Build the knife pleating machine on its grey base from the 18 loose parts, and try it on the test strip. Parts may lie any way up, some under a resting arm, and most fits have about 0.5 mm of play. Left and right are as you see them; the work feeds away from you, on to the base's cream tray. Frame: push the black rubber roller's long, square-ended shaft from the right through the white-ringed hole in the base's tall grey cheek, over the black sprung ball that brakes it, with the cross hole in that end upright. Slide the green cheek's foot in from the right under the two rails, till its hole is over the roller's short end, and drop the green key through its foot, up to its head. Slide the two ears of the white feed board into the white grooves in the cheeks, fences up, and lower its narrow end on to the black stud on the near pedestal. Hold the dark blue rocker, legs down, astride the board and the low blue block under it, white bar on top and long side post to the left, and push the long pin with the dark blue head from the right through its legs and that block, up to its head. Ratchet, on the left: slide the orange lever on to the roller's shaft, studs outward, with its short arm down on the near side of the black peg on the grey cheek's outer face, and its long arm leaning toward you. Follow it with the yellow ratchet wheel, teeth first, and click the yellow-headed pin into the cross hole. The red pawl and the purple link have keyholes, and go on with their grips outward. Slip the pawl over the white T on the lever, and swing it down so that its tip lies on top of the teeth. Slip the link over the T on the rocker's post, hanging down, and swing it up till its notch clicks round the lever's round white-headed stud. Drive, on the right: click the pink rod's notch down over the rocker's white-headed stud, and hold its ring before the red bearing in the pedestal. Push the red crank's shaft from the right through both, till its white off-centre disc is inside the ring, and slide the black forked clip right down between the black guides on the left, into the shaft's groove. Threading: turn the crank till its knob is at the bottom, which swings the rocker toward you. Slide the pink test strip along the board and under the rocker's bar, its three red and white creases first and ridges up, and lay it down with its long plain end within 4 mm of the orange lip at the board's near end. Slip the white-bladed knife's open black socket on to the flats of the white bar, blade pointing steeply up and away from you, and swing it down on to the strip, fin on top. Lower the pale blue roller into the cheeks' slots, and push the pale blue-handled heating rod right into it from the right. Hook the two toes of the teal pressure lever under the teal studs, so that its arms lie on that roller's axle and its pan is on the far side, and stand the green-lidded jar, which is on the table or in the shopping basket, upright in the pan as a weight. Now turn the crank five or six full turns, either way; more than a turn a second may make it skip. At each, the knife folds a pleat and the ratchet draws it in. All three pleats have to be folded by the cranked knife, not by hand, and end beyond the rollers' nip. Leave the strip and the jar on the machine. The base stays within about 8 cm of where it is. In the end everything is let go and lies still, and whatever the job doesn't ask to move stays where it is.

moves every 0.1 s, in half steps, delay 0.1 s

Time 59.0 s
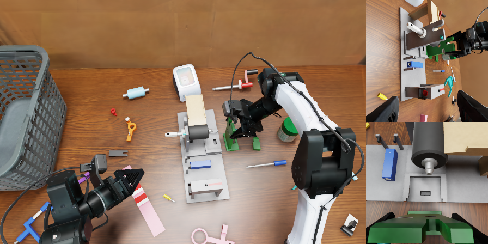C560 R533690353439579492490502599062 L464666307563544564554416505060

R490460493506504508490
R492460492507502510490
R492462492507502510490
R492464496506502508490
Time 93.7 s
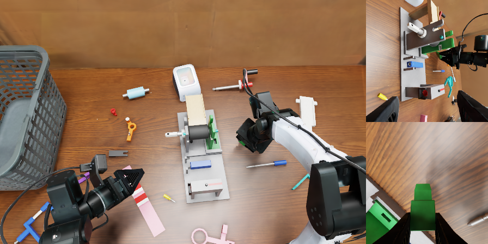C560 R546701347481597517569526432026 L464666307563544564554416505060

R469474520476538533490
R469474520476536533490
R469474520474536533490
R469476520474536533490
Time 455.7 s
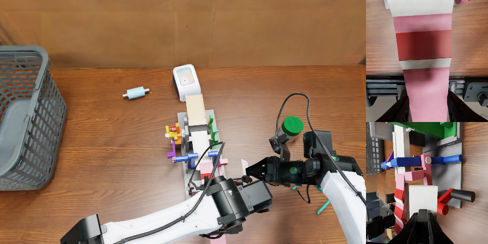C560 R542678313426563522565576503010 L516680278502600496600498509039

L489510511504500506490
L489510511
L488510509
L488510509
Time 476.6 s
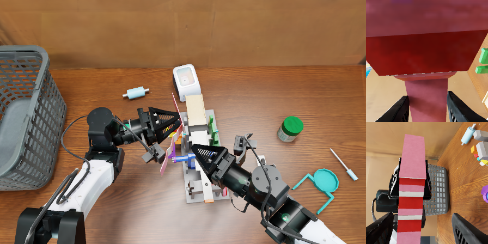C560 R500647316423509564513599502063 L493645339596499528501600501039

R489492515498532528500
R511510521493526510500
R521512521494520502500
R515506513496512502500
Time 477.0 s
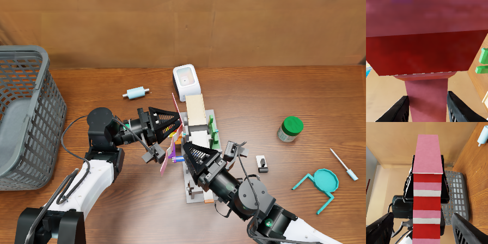C560 R497645317430500571501600501063 L493645339596499528501600501039

R511506509498508500500
R508506506498506500500
R506506504
R504506502
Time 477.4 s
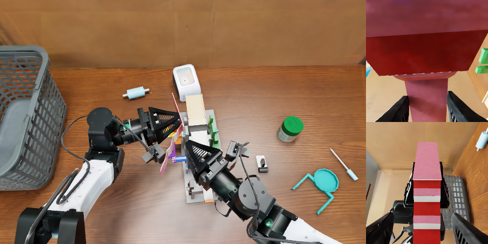C560 R498645318432501573501600500064 L493645339596499528501600501039

hold
hold
hold
hold
R491498511500498500488
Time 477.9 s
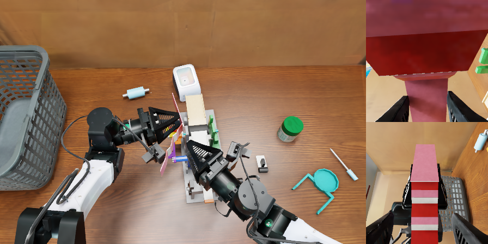C560 R498646318432501574501600499064 L493645339596499528501600501039

R481498523502498500488
R476496529502496500494
R473482527504496502500
R477466525506496506500
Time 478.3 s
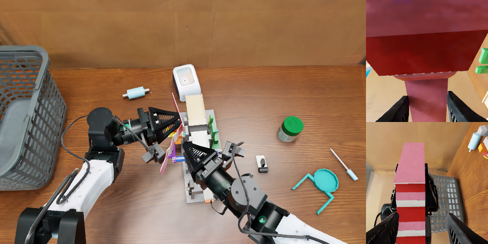C560 R495651321432506573504600496053 L493645339596499528501600501039

R479458523508496508500
R483462523508498508500
R485462523508498506500
R485464523506498506500
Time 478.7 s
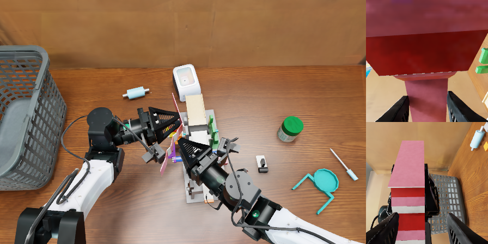C560 R493651323431505573503600497053 L493645339596499528501600501039

R485462523508498506500
R485462521508498506500
R491464517506498506500
R495464514506500506500
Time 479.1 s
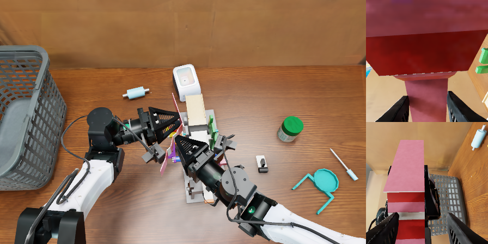C560 R491651324431504572503600497053 L493645339596499528501600501039

R497462512508500506500
R497464512508500506500
R495464512506500506500
R495466512506500504500
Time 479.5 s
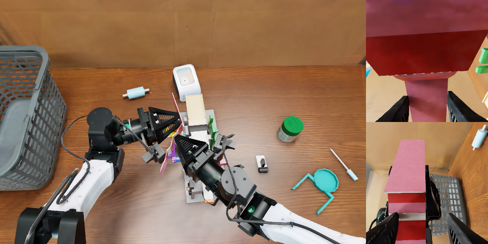C560 R491650325431503572503600498053 L493645339596499528501600501039

R496472508506500504500
R498486504
R500496502
hold
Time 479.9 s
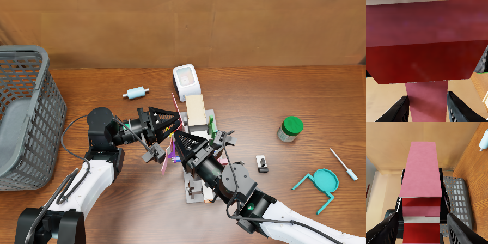C560 R491647326431501573501600499053 L493645339596499528501600501039

hold
hold
hold
hold
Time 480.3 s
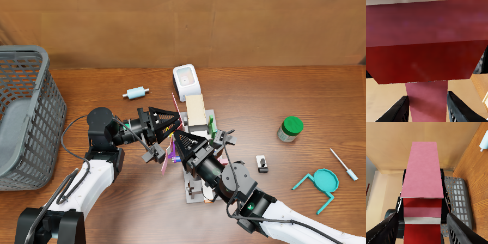C560 R491646326431501572501600500053 L493645339596499528501600501039

R498498504
R494500506
R494500506
R498502502
hold
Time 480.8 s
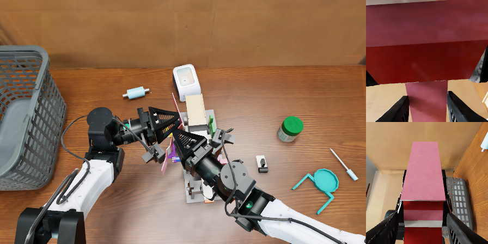C560 R490646327431500572501600500053 L493645339596499528501600501039

hold
R500500500500500500481
R500500500500500500481
R500500500500500500490
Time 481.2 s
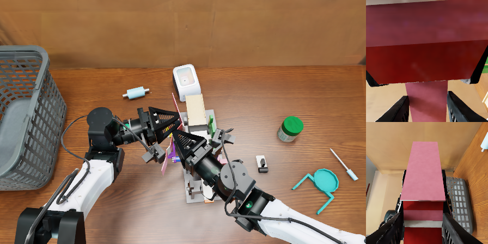C560 R490646327431500572501600500039 L493645339596499528501600501039

R500500500500500500495
R500500500500500500495
R500500500500500500495
R500500500500500500505
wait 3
R500500498500494500500
R500498494500490500500
R500498492500486500500
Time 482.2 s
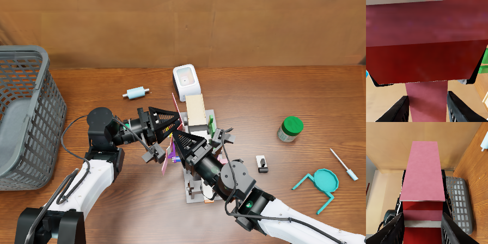C560 R490646327430500571501600500039 L493645339596499528501600501039

R499498488500484500500
R499498486500484500500
R499498482500482500500
R501498480500482500500
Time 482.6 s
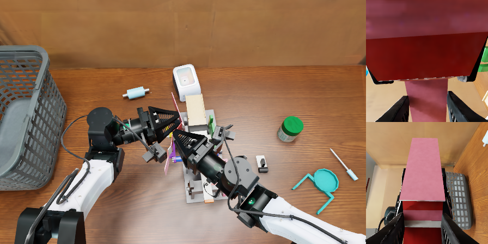C560 R490646327425501567501600500039 L492645339596499529501600501039

R503498480500480500500
R503500478500480500500
R503500476500480500500
R505500474500480500500
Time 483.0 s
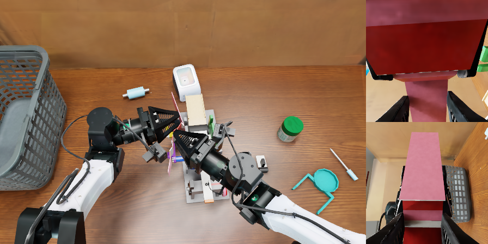C560 R490646326420501561501600500039 L492645339596499529501600501039

R505500474500480500500
R505500476502484500500
R503500478502488500500
R503500478502492500500
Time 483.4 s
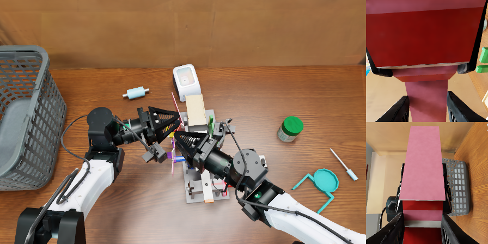C560 R490646325417501555501600500039 L493645339596499528501600501039

R503500482
R505500484
R503500486
R504500492
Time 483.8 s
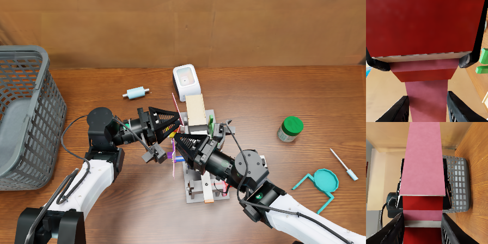C560 R491646324415501553501600500039 L493645339596499528501600501039

R502500496
hold
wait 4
R502500498500496500500
R504500496500492500500
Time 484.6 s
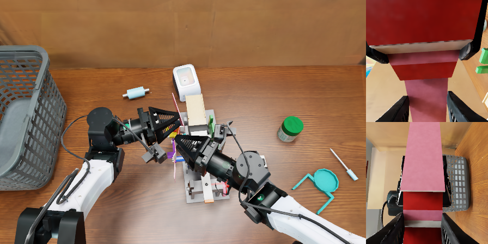C560 R491646323415501553501600501039 L493645339596499528501600501039

R506500494500486500500
R508500494500484500500
R508500494500482500500
R508500494500482500500
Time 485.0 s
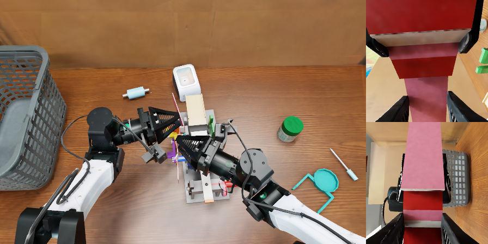C560 R492646322411501547501600501039 L493645339596499528501600501039

R508500494500482500500
R508500494500482500500
R506500496500482500500
R506500496498482500500
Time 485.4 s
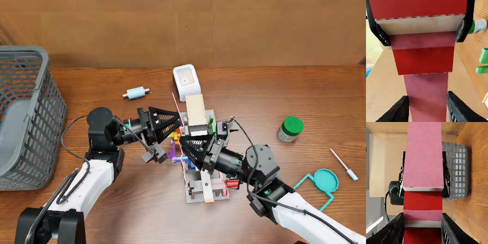C560 R494646321408501539501600501039 L493645339596499528501600501039

R504500496498480500500
R504500498500480500500
R502500500498480500500
R502500502498480500500
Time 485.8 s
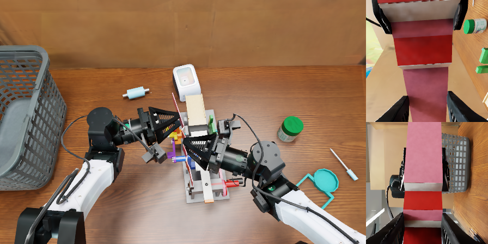C560 R496646320405501532501600501039 L493645339596499528500600502039

R500498504498480500500
R500498504498478500500
R498498504498484500500
R496498504498488500500
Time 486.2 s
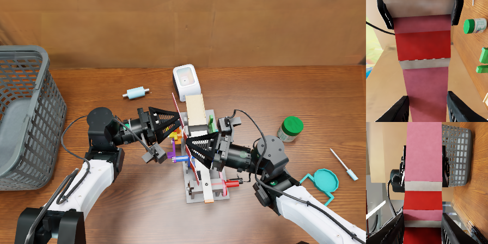C560 R498646320403501524501600502039 L493645339596499528500600502039

R494498504498492500500
R492498506498494500500
R492498506
R492498506
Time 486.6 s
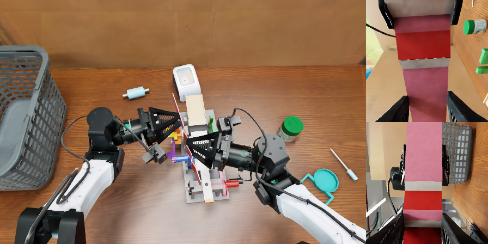C560 R497646320402501522501600502039 L493645338596499527500600502039

R496498506
R498498506
R500498506
R500498506
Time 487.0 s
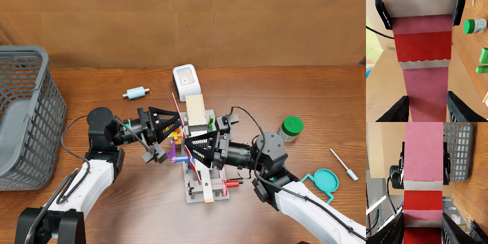C560 R497646320402501520501600501039 L493645339596499528501600502039

R500498506
R500498504
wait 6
R502498502
R504498502
R504498504498498500500
R506498504
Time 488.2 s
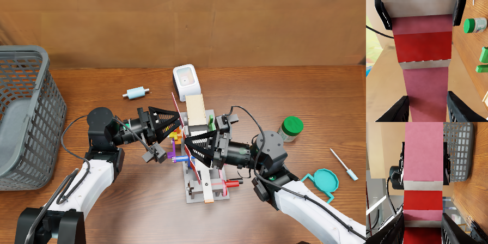C560 R497646320402501520501600501039 L493645339596499529501600501039

R504500502
hold
hold
hold
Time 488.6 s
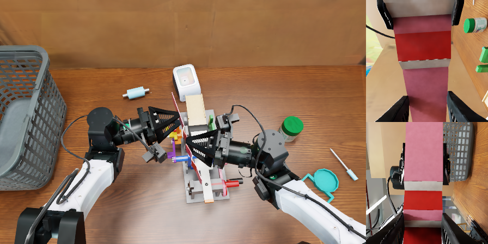C560 R497646321402501520501600501039 L493645339596499529501600501039

R500500502500498500540
R500500502500498500540
R500504500500500500527
R500512496498500498507
